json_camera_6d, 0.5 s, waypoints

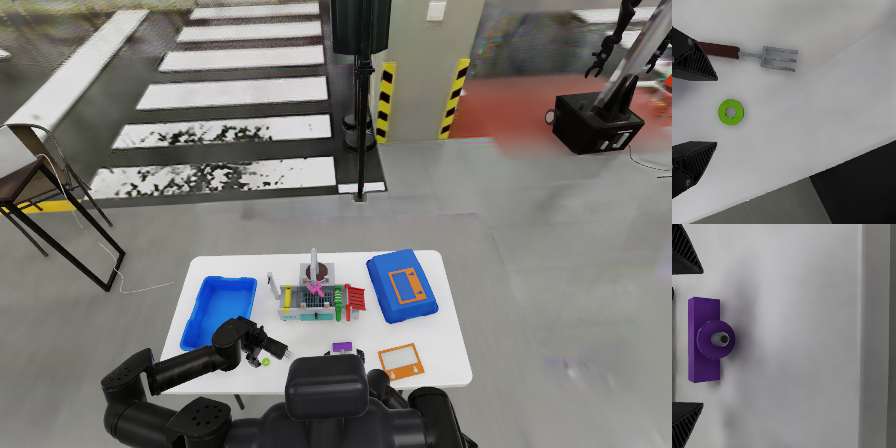R 28 489 1248, -3 -1 100, -100 6 -3, 98. L -271 485 1201, 2 64 77, -42 71 -57, 53. Camera 1304, -2 -64 -77
{"right": {"position": [0.028, 0.489, 1.248], "rotation": [0.062, 0.998, 0.007, -0.998, 0.063, -0.032], "gripper": 0.098}, "left": {"position": [-0.271, 0.485, 1.201], "rotation": [0.908, 0.311, -0.280, -0.417, 0.705, -0.573], "gripper": 0.053}}

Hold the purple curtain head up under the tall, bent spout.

{"right": {"position": [0.026, 0.488, 1.276], "rotation": [0.062, 0.998, 0.008, -0.998, 0.062, -0.032], "gripper": 0.099}, "left": {"position": [-0.271, 0.485, 1.201], "rotation": [0.909, 0.310, -0.280, -0.417, 0.706, -0.572], "gripper": 0.053}}
